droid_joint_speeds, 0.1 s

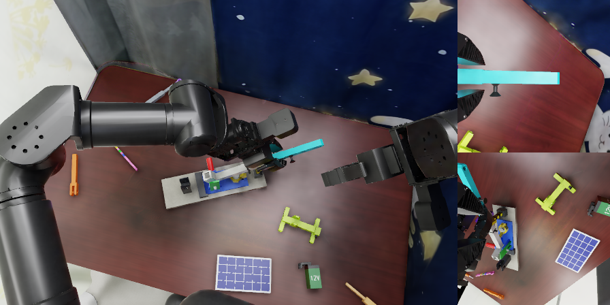R joints -151 -30 147 -92 48 -59 -33, 407 -134 277, -8 50 -86, -57 68 45, 29. L joints -110 33 -112 -103 104 39 6, 483 -26 124, 27 -51 -82, -88 -47 0, 30. Camera 148 14 969, 35 9 -93, 26 -97 0

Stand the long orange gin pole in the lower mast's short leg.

[0.00, 0.00, 0.00, 0.00, 0.00, 0.00, 0.00, 0.68, -0.26, 0.27, 0.05, -0.24, 0.06, 0.20, -0.07, 0.67]
